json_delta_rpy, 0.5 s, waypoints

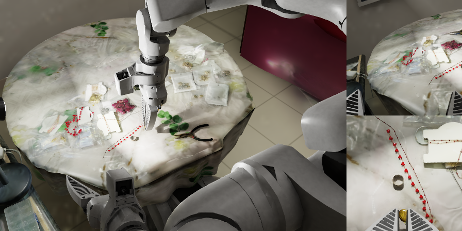R 502 47 37, 2 11 -99, 99 -15 0, 10. L 357 253 102, 92 -2 -39, -13 -96 -26, 119. Camera -132 322 772, 61 -35 -71, -50 -87 0

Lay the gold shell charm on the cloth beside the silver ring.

{"right": {"position": {"x": -3.7, "y": 17.7, "z": -9.8}, "rotation": {"roll": 0.7, "pitch": 0.2, "yaw": 0.0}, "grip": 0.06}}
